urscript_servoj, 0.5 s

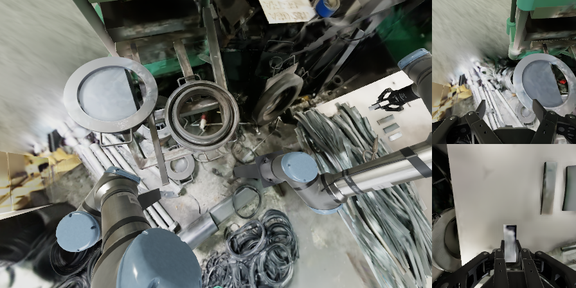R joints -154 -125 -82 -64 90 18, 180 -1067 72, -1 0 -100, -99 -12 1, 24. L joints -44 -54 -111 -87 71 42, 370 447 405, 44 -1 -90, 0 -100 1, 88. Camera 72 2 759, 16 -16 -97, -26 -96 12
servoj([-2.6915, -2.1852, -1.4251, -1.1111, 1.5700, 0.3197]) # right
rq_move(186) # right
servoj([-0.7701, -0.9380, -1.9402, -1.5134, 1.2384, 0.7378]) # left
rq_move(0) # left

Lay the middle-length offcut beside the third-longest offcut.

servoj([-2.7548, -2.2111, -1.3696, -1.1404, 1.5696, 0.2606]) # right
rq_move(254) # right
